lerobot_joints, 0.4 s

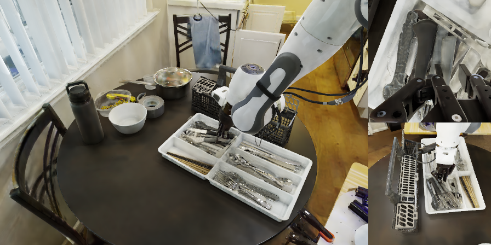R joints -18 29 9 -132 -6 176 -40, 575 -83 55, 26 0 -97, -56 81 -15, 28. Camera 201 548 742, 51 -57 -64, -76 -65 -1
{"j1.pos": -18.5, "j2.pos": 28.6, "j3.pos": 8.7, "j4.pos": -132.2, "j5.pos": -6.1, "j6.pos": 175.6, "j7.pos": -39.9, "grip.pos": 32}

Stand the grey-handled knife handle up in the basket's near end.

{"j1.pos": -17.1, "j2.pos": 31.1, "j3.pos": 6.9, "j4.pos": -131.3, "j5.pos": -6.8, "j6.pos": 177.4, "j7.pos": -39.8, "grip.pos": 32}
